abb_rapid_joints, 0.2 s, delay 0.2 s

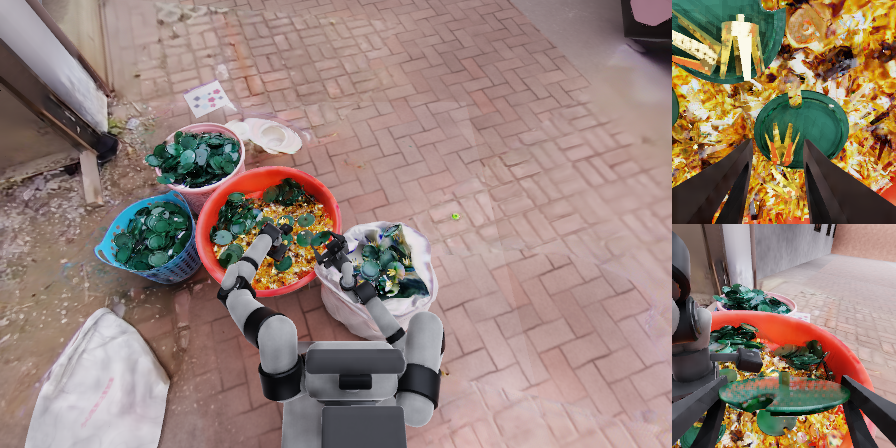R joints 16 20 -36 -129 -8 16 -4, 454 63 636, 81 58 -6, 58 -80 11, 76. L joints -41 31 -48 -63 26 60 -32, 486 240 432, 1 -11 -99, -57 -82 8, 34. Camera -86 42 1755, 47 -3 -88, -5 -100 1
T_ROB_R: MoveAbsJ [16.4,20.0,-35.9,-129.0,-8.1,16.3,-3.8], vmax, fine, tool0;
T_ROB_R: g_MoveTo 76.1;
T_ROB_L: MoveAbsJ [-40.9,31.0,-48.4,-63.1,26.3,59.6,-32.1], vmax, fine, tool0;
T_ROB_L: g_MoveTo 34.3;

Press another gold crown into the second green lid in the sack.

T_ROB_R: g_MoveTo 66.7;
T_ROB_L: MoveAbsJ [-39.8,29.2,-48.3,-60.5,24.6,58.1,-32.4], vmax, fine, tool0;
T_ROB_L: g_MoveTo 35.8;
